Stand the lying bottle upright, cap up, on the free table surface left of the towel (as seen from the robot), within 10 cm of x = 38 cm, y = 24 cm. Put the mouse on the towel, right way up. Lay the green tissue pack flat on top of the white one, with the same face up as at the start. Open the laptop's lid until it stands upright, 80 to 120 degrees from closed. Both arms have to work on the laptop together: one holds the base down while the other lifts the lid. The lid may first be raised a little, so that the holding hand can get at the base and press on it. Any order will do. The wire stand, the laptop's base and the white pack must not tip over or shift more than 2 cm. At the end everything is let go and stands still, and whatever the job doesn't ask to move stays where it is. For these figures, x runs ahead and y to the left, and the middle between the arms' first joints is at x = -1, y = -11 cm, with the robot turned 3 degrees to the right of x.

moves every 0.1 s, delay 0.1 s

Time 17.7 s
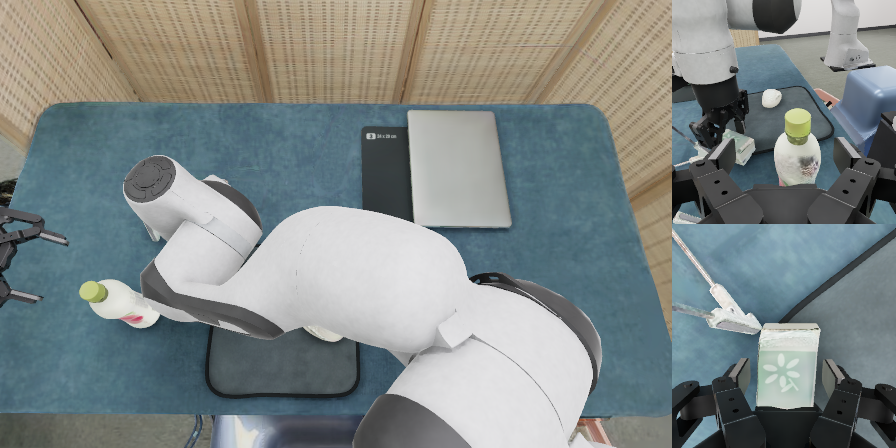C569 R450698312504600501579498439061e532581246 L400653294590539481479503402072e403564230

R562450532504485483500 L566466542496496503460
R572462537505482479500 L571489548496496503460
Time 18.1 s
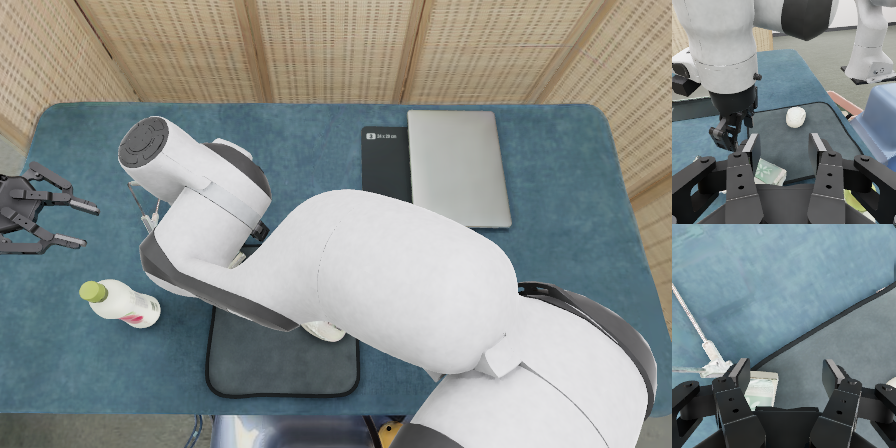C569 R470685324523597508587484453061e535576243 L421645308590541484481502402031e411559229

R575478541506480477500 L564518552497494504469
R575481541506479477500 L561523553497494504479
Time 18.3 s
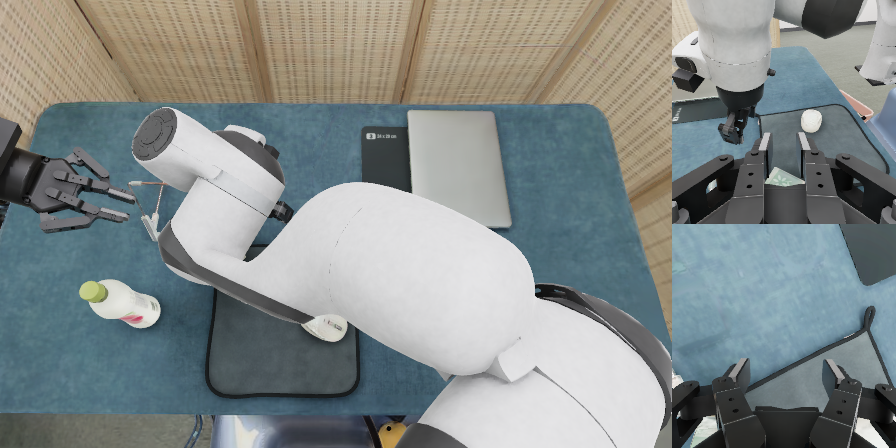C569 R482683331533593514588474461061e536575243 L432647316589544486484502401011e414559231

R576484540506479476500 L558528554497494504489
R577491538505479476500 L557534555497494504500
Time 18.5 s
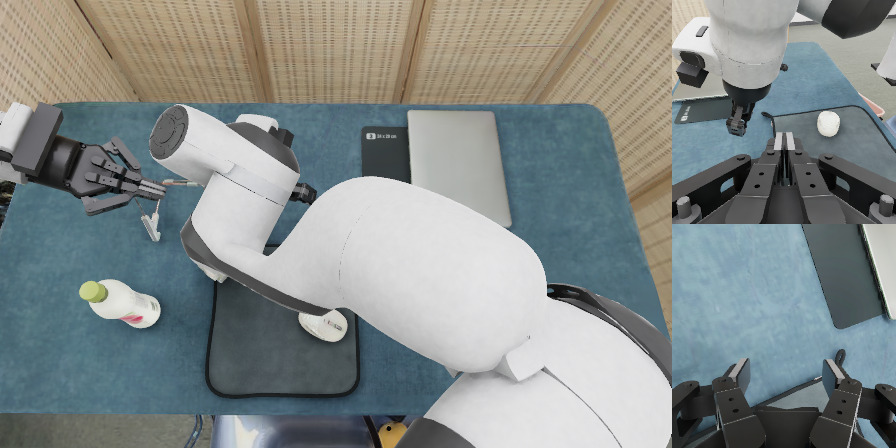C569 R493682338542588521588465469061e537575243 L441650324588546489487502401001e417560233

R577496536505479476500 L557537557498494504500
R576503535505479477500 L557538559498494504500
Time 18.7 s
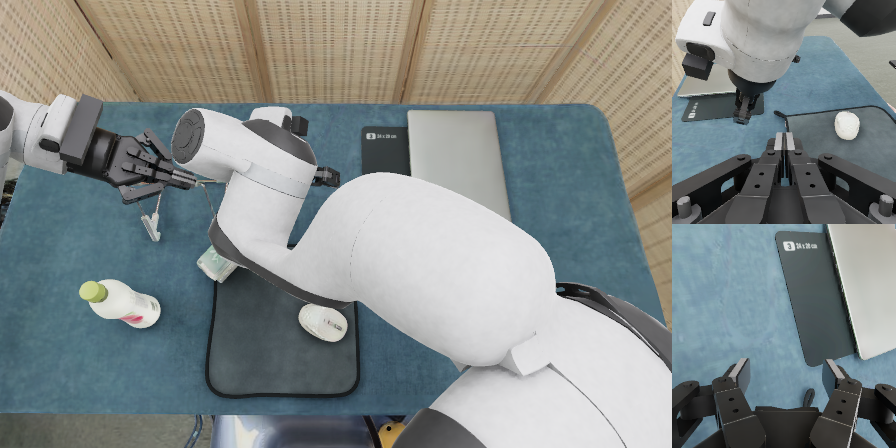C569 R506681345552581528585453477061e538575243 L451656331587549492490501401001e419562237

R573508536505479478500 L557538561498494504499
R571513537505478479500 L558537563498495504499
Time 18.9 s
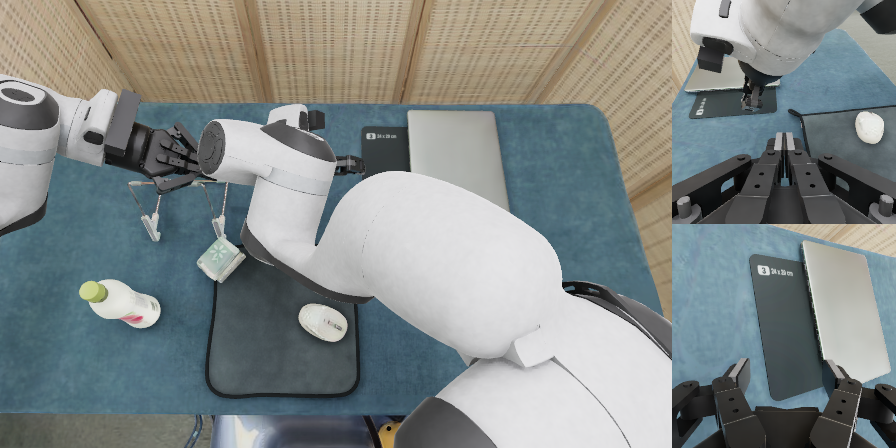C569 R518682352559572536580442484061e540575244 L460662338586551494493501400001e422565241

R569517538505478479500 L558537564498495503499
R560520533504481482500 L558537565498495503499
